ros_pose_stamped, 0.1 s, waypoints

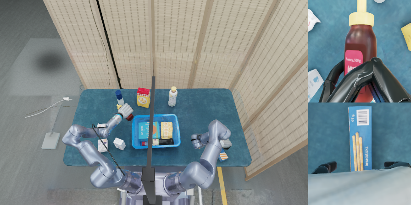R 307 -467 77, 24 9 -97, 33 -94 0, 86, tips -17 77 134, -25 149 142, -29 79 91, -40 82 72, -55 80 61. L 503 229 156, 17 8 -98, 72 -69 7, 51, tips 16 89 123, 34 132 140, 32 78 86, 43 81 68, 57 78 58. Camera -175 -21 1325, 56 3 -83, 3 -100 -1
right_pose: {position: {x: 0.3073, y: -0.4670, z: 0.0769}, orientation: {x: -0.978, y: -0.168, z: -0.125, w: 0.022}}
right_gripper: {position: 0.0864}
right_thumb: {thumb_x: -0.0172, thumb_y: 0.0771, thumb_z: 0.1345}
right_index: {index_x: -0.0248, index_y: 0.1488, index_z: 0.1416}
right_middle: {middle_x: -0.0295, middle_y: 0.0789, middle_z: 0.0905}
right_ring: {ring_x: -0.0402, ring_y: 0.0817, ring_z: 0.0721}
right_little: {little_x: -0.0548, little_y: 0.0799, little_z: 0.0607}
left_pose: {position: {x: 0.5031, y: 0.2293, z: 0.1564}, orientation: {x: -0.913, y: -0.396, z: -0.094, w: 0.004}}
left_gripper: {position: 0.0510}
left_thumb: {thumb_x: 0.0157, thumb_y: 0.0890, thumb_z: 0.1226}
left_index: {index_x: 0.0345, index_y: 0.1320, index_z: 0.1395}
left_middle: {middle_x: 0.0320, middle_y: 0.0781, middle_z: 0.0861}
left_ring: {ring_x: 0.0425, ring_y: 0.0807, ring_z: 0.0677}
left_little: {little_x: 0.0572, little_y: 0.0779, little_z: 0.0576}

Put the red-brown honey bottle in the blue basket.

right_pose: {position: {x: 0.3072, y: -0.4668, z: 0.0767}, orientation: {x: -0.978, y: -0.168, z: -0.125, w: 0.022}}
right_gripper: {position: 0.0835}
right_thumb: {thumb_x: -0.0170, thumb_y: 0.0780, thumb_z: 0.1339}
right_index: {index_x: -0.0247, index_y: 0.1495, index_z: 0.1415}
left_pose: {position: {x: 0.5089, y: 0.1696, z: 0.1681}, orientation: {x: -0.886, y: -0.457, z: -0.077, w: -0.015}}
left_gripper: {position: 0.0000}
left_thumb: {thumb_x: 0.0158, thumb_y: 0.0889, thumb_z: 0.1228}
left_index: {index_x: 0.0345, index_y: 0.1323, index_z: 0.1396}
